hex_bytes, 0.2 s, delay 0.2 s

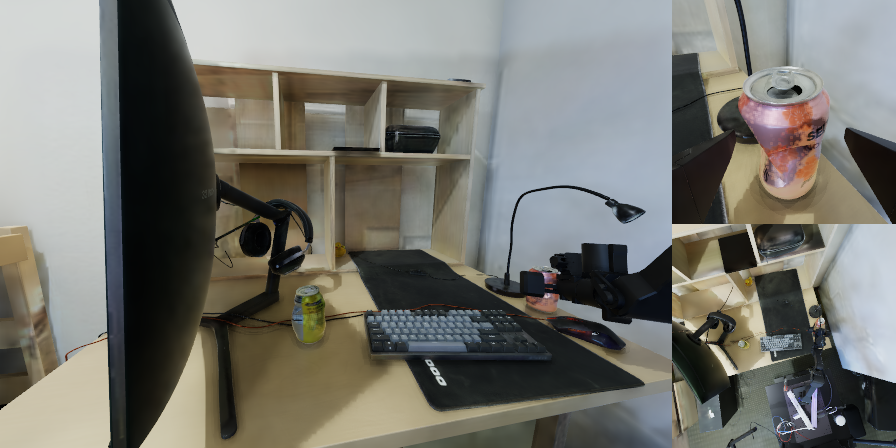R 593 260 546, 32 30 90, 94 0 -34, 86. Camera 343, 0 16 99, 100 0 0

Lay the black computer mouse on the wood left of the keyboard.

7699695F18026C4731000
